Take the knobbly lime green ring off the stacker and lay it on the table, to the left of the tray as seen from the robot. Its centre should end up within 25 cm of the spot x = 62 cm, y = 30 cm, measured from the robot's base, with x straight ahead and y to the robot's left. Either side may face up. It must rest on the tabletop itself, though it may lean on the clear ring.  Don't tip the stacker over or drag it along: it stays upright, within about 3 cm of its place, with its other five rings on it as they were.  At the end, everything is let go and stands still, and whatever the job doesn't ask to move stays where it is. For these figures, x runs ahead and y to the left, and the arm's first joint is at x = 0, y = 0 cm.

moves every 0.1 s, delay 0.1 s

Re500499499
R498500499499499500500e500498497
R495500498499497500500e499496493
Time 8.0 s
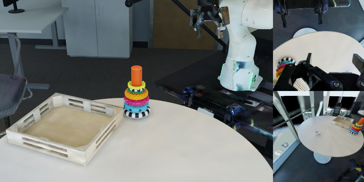C528 R564593516509597477565477427088e648516611

R492500497497495500500e498493488
R487501496496493499500e496489482
R482501495495491499500e495485475
R476501494494490499500e492482469
R471500493493488500500e488479465
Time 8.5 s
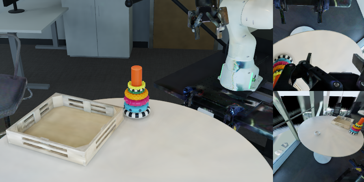C528 R562593515511596474570474434088e647514608

R467500492493487500500e485477461
R464501492492487501500e481477459
R460502492491486502500e477476457
R457503492491485503500e474477456
R454505494490485504500e470478455
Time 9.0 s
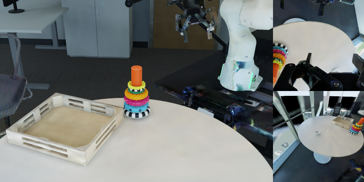C528 R553595514514593465580469449088e644509598

R451506495489485505500e467479456
R448508497489486506500e463481458
R446509500489486507500e460483460
R445510502489486509500e458486463
R444512504488487510500e456488467
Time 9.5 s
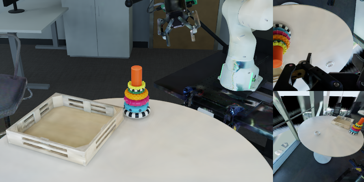C528 R537598514514588455590470469088e634503586

R444513506489488511500e454490470
R444514509489489511500e454493474
R445514511490490512500e454495477
R447514512490491512500e454497481
R449515513491491512500e456498484
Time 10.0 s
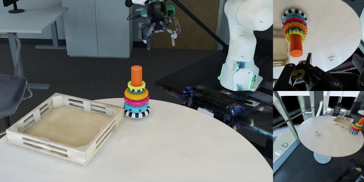C528 R520603519509583445597479486088e621500578

R452514514492492512500e458500487
R455514514493493512500e461501490
R459512513494495511500e465502493
R464511512495496510500e469502495
R469508510496496509500e474503496
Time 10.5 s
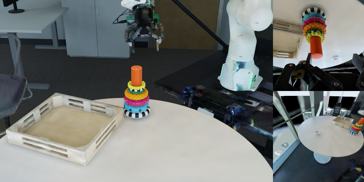C528 R506609525503579438600492495088e609500574

R474506507496497507500e479502497
R479503504497498506500e484502497
R484500501498499504500e488502498
R488499499499499503500
R490497498
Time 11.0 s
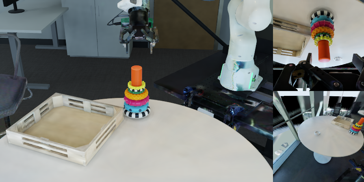C528 R501612528500577436600498498088e604500574

R490497498
R490498498
R492499499
R494500500
R497500500
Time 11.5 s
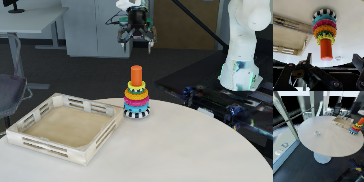C528 R499611528499577436600500499088e603500573

hold
hold
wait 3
R501509492
R501519484
R502530475
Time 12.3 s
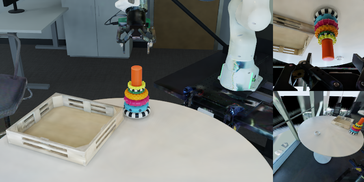C528 R498612527499576435600500499088e601501573

R503539471
R504535475
R504536476501498499500
R503535475
R502533476
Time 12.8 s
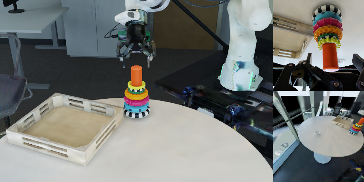C528 R498623517500576435600499499088e594502570

R500531476
R499524481
R498519485
R497512490
R497508494
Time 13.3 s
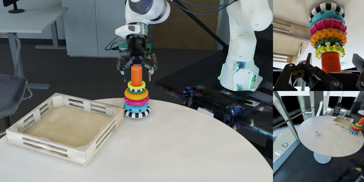C528 R499633510501576435600499500088e587505567

R498504496
R498503497
R499502497
R500502497
R500502498
R500503498
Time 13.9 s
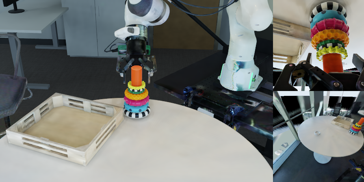C528 R499634509501576435600499500088e585505567

R500502498501499501460
R500502499500499501460
R500501501500500500460
R499500502500500500460
R499494502500500500460
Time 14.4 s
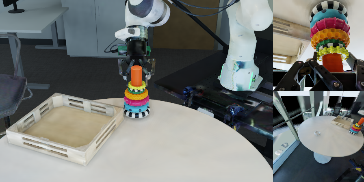C528 R499634508501576435600500501066e585505566

R499487501500500500460
R501475500500500500460
R502463501
R505451501
R508443502
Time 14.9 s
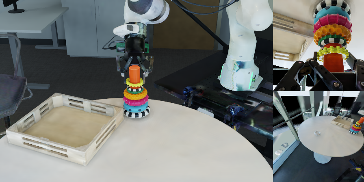C528 R497630508499576435600502500066e587505567

R510439503
R511439504
R512456504501500497490
R512474505501501497490
R512489506502500496490
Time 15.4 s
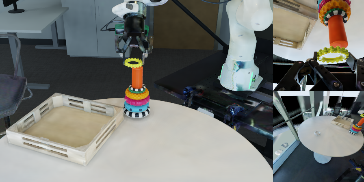C528 R496611507497575434600503499066e598501569

R512498506502500496490
R512500506502499496490
R512500506502499496490
R510499506502500497490
R507498505
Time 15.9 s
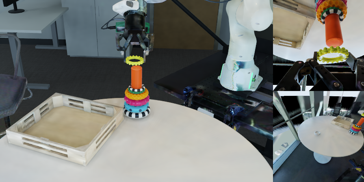C528 R497610507499576435600501500066e600501570

R505497504
R503498502
R502499501
hold
hold
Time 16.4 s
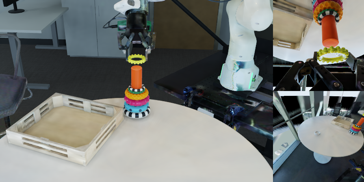C528 R499609509500576435600500499066e602501570

hold
R499501499
R499501499
R499501499
hold
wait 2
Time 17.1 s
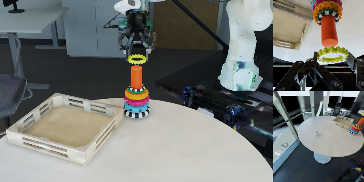C528 R499609509500576436600499499066e602501570

R498500499
hold
R498500499
R498500500
R498500500
R505500487500497500490
R512500474500495500490
R519500463500493500490
R522499456499493500490
R523499455499493500490
R522499454499494501490
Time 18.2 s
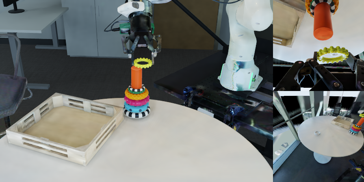C528 R505609499505577436600499507066e602501569

R520500454499494501490
R520500454498495501490
R519502454498495501490
R518503453498495500490
R517505453498495500490
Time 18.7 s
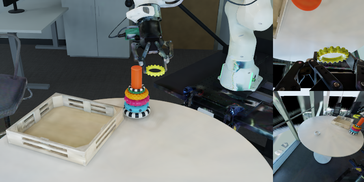C528 R515610483511577437598500517066e603501566

R517507451498495500490
R516509451498495500490
R516510451498494500490
R516513451498494500490
R515516452498495500490
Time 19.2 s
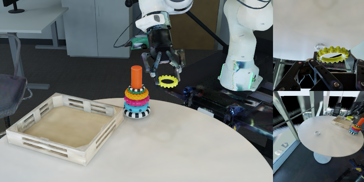C528 R525612468517577439596500527066e600502562

R515518452498495499490
R515523453498495499490
R513526455498495499490
R513529456498495500490
R511534459498495500490
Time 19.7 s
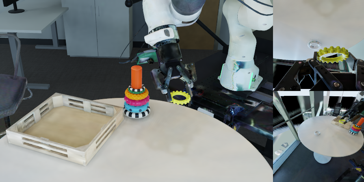C528 R533619454523577441594499535065e593505556

R510538462497494500490
R508541464497494500490
R505545469497494501490
R503547472497494501490
R503549474497493501490
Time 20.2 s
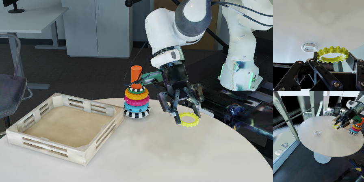C528 R538633443528577443591498542065e583510549

R502551477498493501490
R500552480498494501490
R499546483498495501490
R498544486498495501490
R497543487498495502490
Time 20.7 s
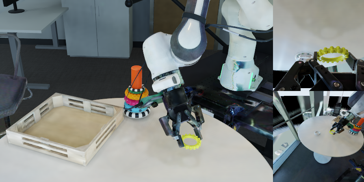C528 R541649439533577445587498549065e573519541

R497538489498496502490
R497533491499497502490
R497524492
R497517492
R498512493
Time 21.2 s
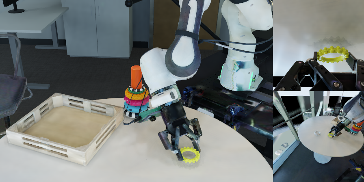C528 R540660438536576445585497552065e567526538

R498510494
R499509495
R499508496
R499508496
R499508496
R499508496499499503523
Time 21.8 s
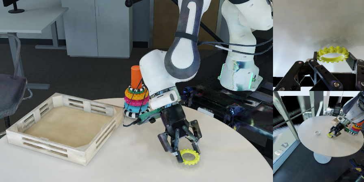C528 R540661437535576445585498552065e566527537

R499507497500499502523
R499505498500500501523
R498503499500501500516
R496489501499501500507
R496477504
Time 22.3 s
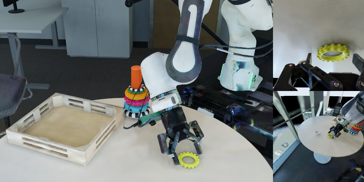C528 R540663436534576446585500553088e566528536

R494458509
R495441516
R495431522
R497430530502501498500
R503450531504501498500
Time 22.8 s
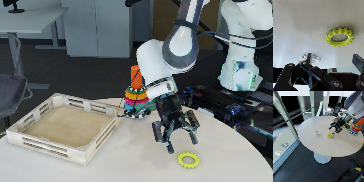C528 R535649435532575442585503552088e570523539

R508472528505500498500
R512489524505499497500
R513498520505499497500
R511500518504499497500
R510499517504499497500
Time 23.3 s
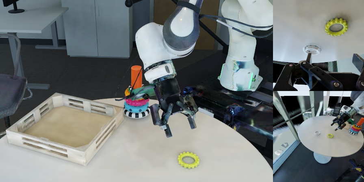C528 R534640438532575442586503551088e575516544

R507497514503499498500
R505495510
R503495505
R502497501
R501499499
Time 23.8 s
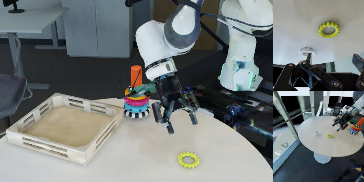C528 R536639443534576445585500552088e577515545

R501501498
R500502497
R500501497
R499501498
R498502498
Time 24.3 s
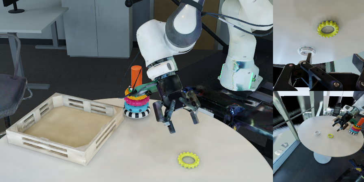C528 R537639443534576445585500552088e577515545

R498502498
R498502498
R498502498
R499502498
R498502498
R498501498
R498501498
R498500498
R498500498
R498500498
R498500498
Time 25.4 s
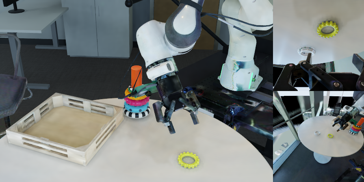C528 R536639443534576445585499552088e577515545

R499500498
hold
hold
hold
hold
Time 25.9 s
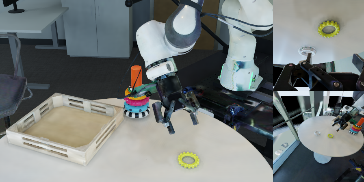C528 R536639442534576445585500552088e577515545

hold
hold
hold
hold
hold
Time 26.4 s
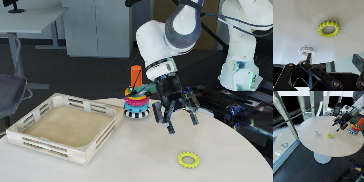C528 R536639442534576445585500552088e577515545

hold
hold
hold
hold
hold
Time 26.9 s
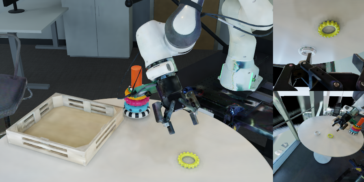C528 R536639442534576445585500552088e577515545

done
